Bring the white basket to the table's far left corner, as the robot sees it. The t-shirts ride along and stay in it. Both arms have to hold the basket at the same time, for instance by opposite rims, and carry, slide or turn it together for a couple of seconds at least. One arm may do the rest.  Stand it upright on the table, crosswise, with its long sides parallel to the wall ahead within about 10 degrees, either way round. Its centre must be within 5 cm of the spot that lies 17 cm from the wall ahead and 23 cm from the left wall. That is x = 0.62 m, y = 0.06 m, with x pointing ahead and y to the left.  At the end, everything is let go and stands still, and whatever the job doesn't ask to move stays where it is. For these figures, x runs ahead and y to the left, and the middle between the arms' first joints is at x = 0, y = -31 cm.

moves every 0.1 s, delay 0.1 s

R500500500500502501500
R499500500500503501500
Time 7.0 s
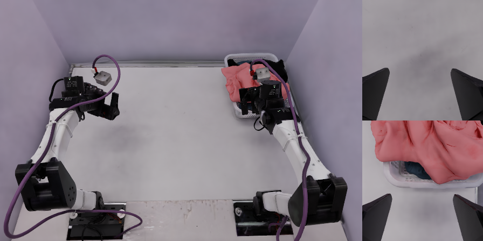C559 R579689386510557581597476505092 L433694382532570564592494460091

R497500501502512504493
R496500502503521507493
R493503504504535511487
R493505505506546515492
R495504506508556517486
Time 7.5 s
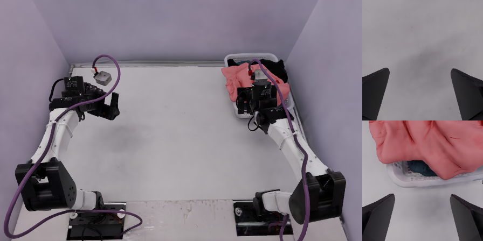C559 R574693385523560577597483485078 L433694382532570564592494460091

R497499507512561518491
R500499506514565518485
R501504503514566517491
R501508499512566516486
R500510495511565515492
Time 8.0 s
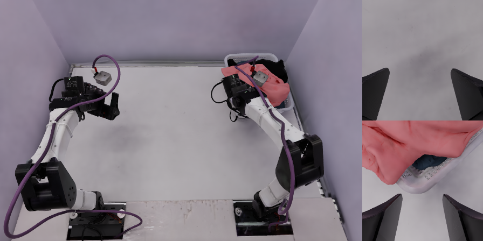C559 R568699390555564554567504426059 L433694382532570564592494460091

R501509492510558512489
R503508489508552509494
R506504486506538505494
R508499485504525501500
R507494487503515500500
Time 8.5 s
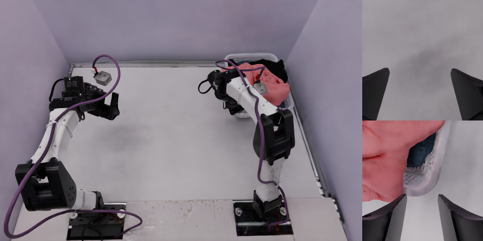C559 R566705391568569525518518403047 L433694382532570564592494460091

R505491492502508499500
R502492496501504499500
R502492497
R502492497
R502492497
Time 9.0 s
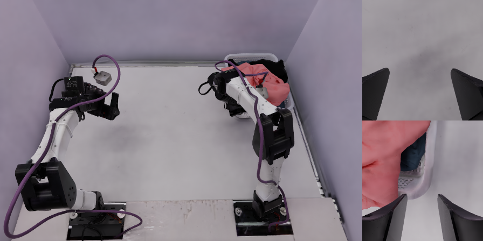C559 R567704390569569522511520403047 L433694382532570564592494460091

R501493498
R501495498
R501498499
hold
hold
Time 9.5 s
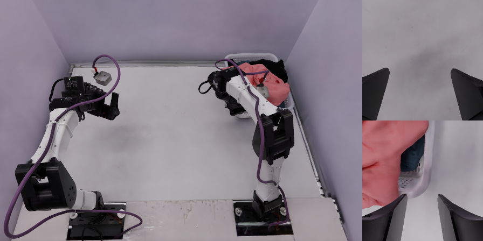C559 R567703389569569521511519402047 L433694382532570564592494460091

hold
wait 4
R506506502500501499500
R512512504500502499500
R524524506500504500500
R534535507499504499500
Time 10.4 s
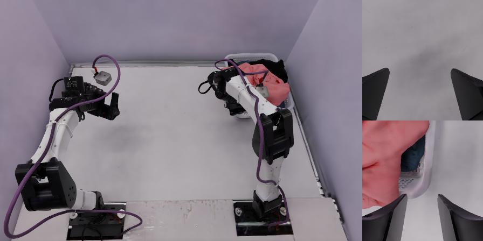C559 R568704390569569522510521403047 L433694382532570564592494460091

R543544506498505499500
R543543508499504499500
R533534509
R525527509501501500500
R515518506501500500460
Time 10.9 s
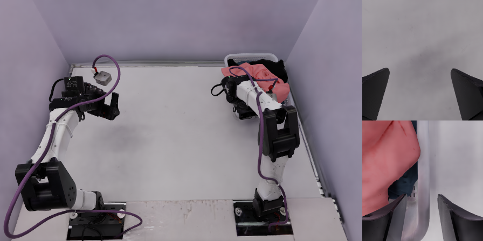C559 R582717392571569516503519402047 L433694382532570564592494460091

R509514502500499500460
R506511497498499499467
R505510497498499500487
R505510496498499500487
R505510496498499500487
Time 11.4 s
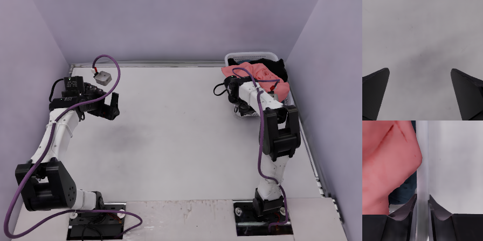C559 R583718394571568517503521402014 L433694382532570564592494460091

R504510495 L502500501
R503510494497499501490 L504500501
R501510489497496501490 L514501506500501500495
R500510485497492502490 L524502510500502499495
R497510477496486502490 L540503518501503499490
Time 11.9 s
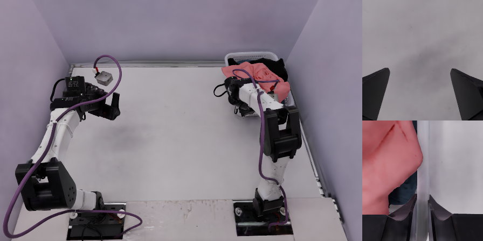C559 R584718394572566522507524403014 L437695382533571562591494459087

R494510471494481502490 L549501526503503498494
R491510464492476502490 L556498533504503498489
R488510461490472502490 L559492538506502498493
R486510461490470501490 L560487543508501497487
R484510462489468501490 L561485544509500497492
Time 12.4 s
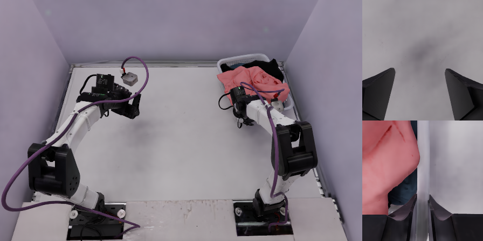C559 R585717385567564538526528408014 L459701388539574556587492451072

R482510464489467501490 L562486543509500496487
R480510464489465500490 L563486542509500496492
R479510467490464500490 L563487542508501496488
R479510468490464500490 L564486542508501496493
R480510475491464500490 L563487541508501495489
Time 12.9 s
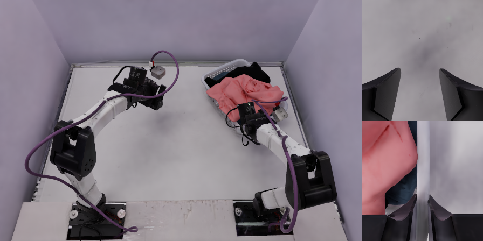C559 R583717373553565555553525419014 L484703400543571555583492445054

R481510481491465500490 L561488538507501495493
R484510488492468500490 L552488532506501496492
R485510492492472500490 L543487528506501496500
R486511493493477500490 L527487518504500497500
R486511493493482501490 L515488512503499498500
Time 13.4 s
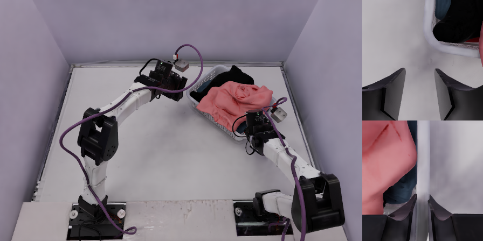C559 R581717370539566565572522435014 L503704410548568556581492441044

R487511492494485501490 L507488508502498498500
R488511491494488501490 L505488507503498498500
R488510490494489501490 L505489506503499498500
R489510490494490501490 L505489506503499498500
R491510490494491501490 L505489506503499498500
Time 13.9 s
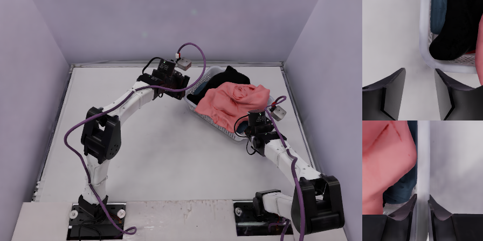C559 R580717371535566567576522439014 L504704410547568556581492442044

R492510491494493501490 L505489506503499498500
R493510492494494501490 L505490506503500498500
R494510492494496501490 L504492504
R495510493495497501490 L502497503
R496509493495498501490 L501499502
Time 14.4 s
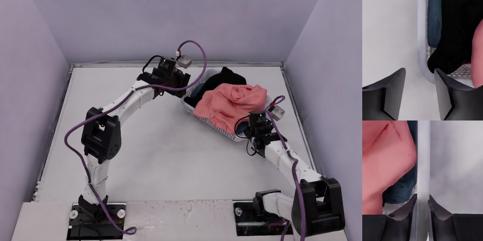C559 R579718370532566568579521442014 L505701411548566558581492442044

R497508494496498501490 L501500501
R497508494496498501490 L501499501
R497508494496498501490 L501498501
R497508494496499501490 L501498501
R498508494496499501490
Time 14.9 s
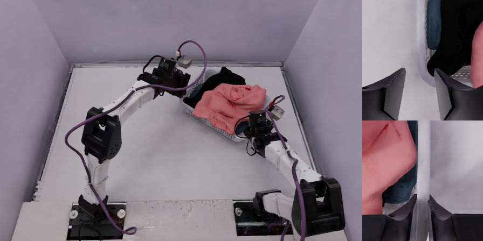C559 R579718370531566568579521443014 L505701412548566558581492442044

R498507494496500501490
R498508494496500501490
R498507494496500501490
R498508494496500501490
R498508494496500501490
R498507494496500501490 L502500501
R498507494496500501490 L504500503500499500500
R498508494496500501490 L512505511
R498507494496500501490 L519512518499498501500
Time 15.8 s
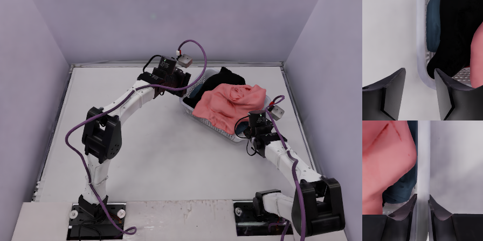C559 R579718370531566568579521443014 L507700413549564559581492442044

R498507494496500501490 L523526525498497501500
R498508494496500501490 L523538527497497502500
R498507494496500501490 L519545526496497503500
R498508494496500501490 L518543527496497503500
R498508494496500501490 L513533521497498503500
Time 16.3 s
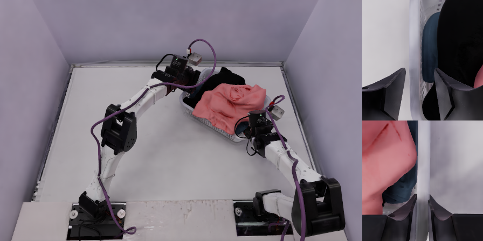C559 R579718370531566568579521443014 L518711426549563560582492443044

R498507494496500501490 L509524515497498502500
R498508494496500501490 L503515504497499502460
R498508494496500501490 L499508498497499502460
R498508494496500501490 L496508495496499503471
R498507494496500501490 L498508494497501503484
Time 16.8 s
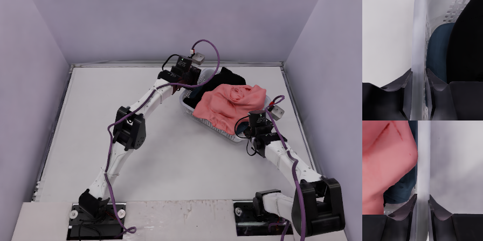C559 R579718370531566568579521443014 L521715431548563561583491445017

R498507494496500501490 L498509494497501503484
R498507494496500501490 L498509494497501504484
R498507495496500501490 L497509494497501504490
R497508496496499501490 L496508495497501503490
R493507499496498501490 L490508496498499503490
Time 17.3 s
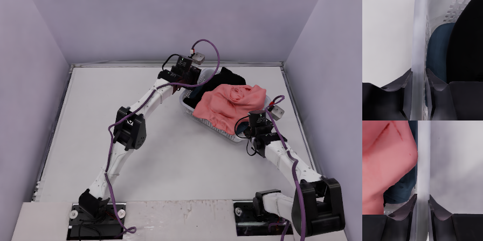C559 R579718370531566568579521443014 L521715431548563561583491445017

R490507503497497501490 L484508497498498503490
R482505511497494501490 L471508500498495503490
R475505519497492501490 L459508502497492503490
R467504528498489501490 L449508503497490504490
R462504533499488502490 L442507505497488504490
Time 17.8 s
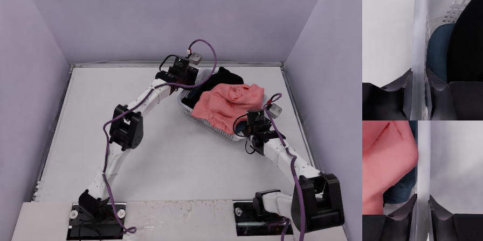C559 R575718374529567568582519446015 L515715432546562563585489449017

R460504535499488502490 L440508505497487504490
R460504535499488502490 L439507505497487505490
R458503535500488502490 L439507504498486505490
R457503535500488503490 L438507504498486505490
R456503534500488503490 L438507503498486505490
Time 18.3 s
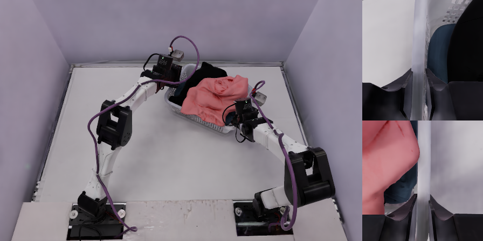C559 R564718385521568571588518457015 L497715435538563568591488461017

R455503535500488503490 L438507504498486505490
R454503534500488503490 L437507504498486505490
R453505533500488503490 L437507503498485505490
R452505531499488503490 L437507501498485505490
R452505530499488502490 L437507501498485506490
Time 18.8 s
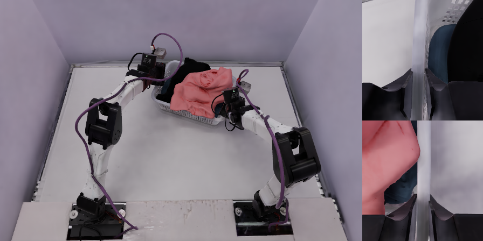C559 R552719398512568572593518468015 L479715438529563572595487473016

R452505529499489502490 L436507500498485506490
R452505528500489502490 L436507500498485506490
R451505526499490502490 L435507499498485506490
R451505526499490502490 L435507499498485506490
R450505524499490502490 L433507499497485506490
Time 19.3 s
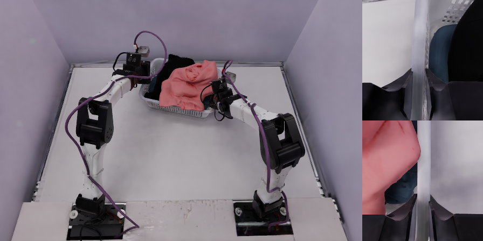C559 R539719409503569573596518479015 L462715441521563575598487484016

R450505522499491502490 L433507498497485506490
R450505520499491501490 L432507497497485506490
R449504519499492501490 L431507496497485506490
R448505517500492501490 L429507495497485506490
R447504515500493500490 L428507494497485506490
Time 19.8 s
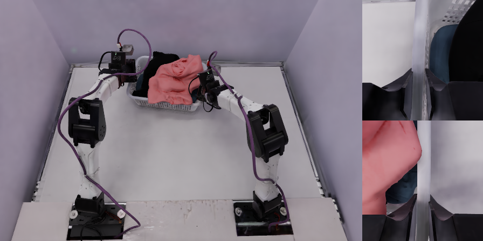C559 R525719418495569572597519488015 L445715443514564576599486494016

R446505512500494500528 L428507493497486506490
R443505511500494500528 L425507492498486506490
R443499504500495501525 L423507492497486506490
R451480508504501503500 L417507492497485507490
R452466499506503504500 L412507491497485508490
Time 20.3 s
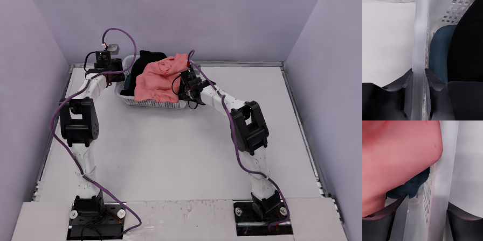C559 R508724418488574566599515501043 L432715443513564576599484497016

R450456491507504504500 L407506491498484509490
R448441483511506505500 L401506492498483509490
R447427480515507506500 L394506492498482510490
R450418484519508507500 L387506494498481510490
R456412489522510509500 L384506497499481511490
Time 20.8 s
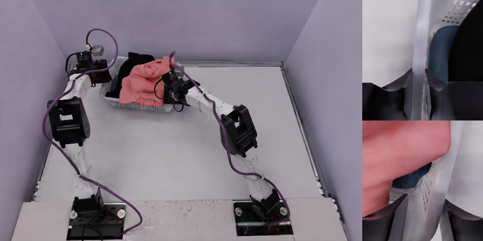C559 R490718408486575565599511508043 L414716440516565574598481495016

R472412497523513510523 L383506499500481511490
R487413503522515510524 L383505499500481512490
R501419508519516510539 L386505497500482512490
R507421511517516511523 L388505496500482512490
R507425519518516513519 L402506493499484511486
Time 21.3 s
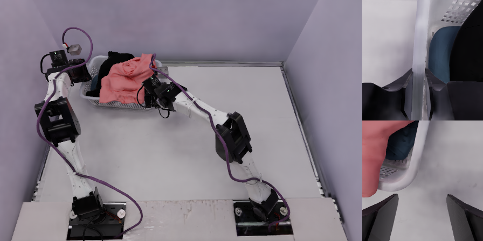C559 R481711398487573567599506513087 L388715442510564576598482502015

R504421529521517516500 L423506491498488510487
R501418533523517518500 L448507492498492510487
R500417535524517519500 L464507493498495510490
R499418535524517520500 L472507494498496510526
R499418535524517520500 L473507494498496510526
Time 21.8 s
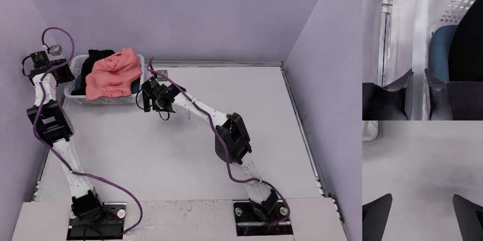C559 R483711397489574566599503512091 L375715442505564577598483508016

R498421533523516519500 L479503494498495509523
R496433529521514517500 L491497495499496505500
R498455524516511512500 L496483495500496503500
R500483517509509506500 L496471495500496503500
R501503512504506502500 L495454491503496503500
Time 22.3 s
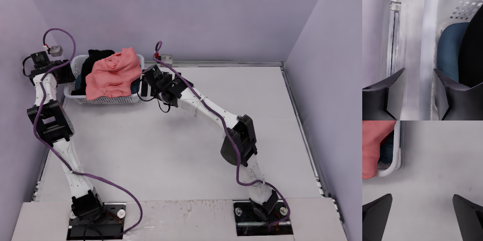C559 R481688403486558580598519504091 L373717440499567574599490511040

R500511508501503499500 L496436491507496503500
R500514505 L501426487512497503500
R500516503498500497500 L507415482515497503500
R500517502497499497500 L511416477517497503526
R500516501497499497500 L512420480519497504526
